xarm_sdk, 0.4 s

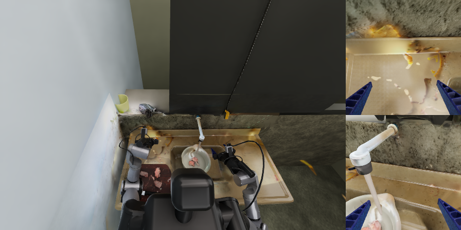R 437 -320 306, 92 26 -29, 28 -96 1, 103. L 519 203 297, 76 -9 -65, -5 -100 9, 103. Camera -76 64 1216, 68 -4 -73, -3 -100 3
right.set_servo_cartesian([437.0, -319.9, 306.4, 177.3, -73.3, 18.6])
right.set_gripper_position(850)
left.set_servo_cartesian([518.8, 203.0, 296.6, 172.3, -49.2, 3.2])
left.set_gripper_position(850)

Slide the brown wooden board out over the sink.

left.set_servo_cartesian([467.8, 144.7, 275.0, 164.5, -32.8, 23.4])
left.set_gripper_position(781)
